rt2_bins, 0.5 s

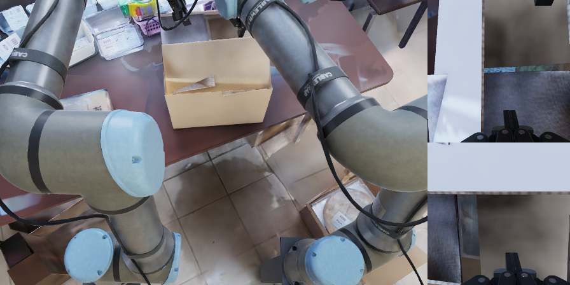R 590 -62 302, -3 20 -98, 14 -97 -20, 0. L 614 90 314, 3 -26 -97, -99 -15 1, 0. Camera -46 -9 1005, 39 1 -92, 3 -100 0

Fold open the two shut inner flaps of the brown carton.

0 76 119 156 128 128 129 255 160 132 139 129 127 130 254
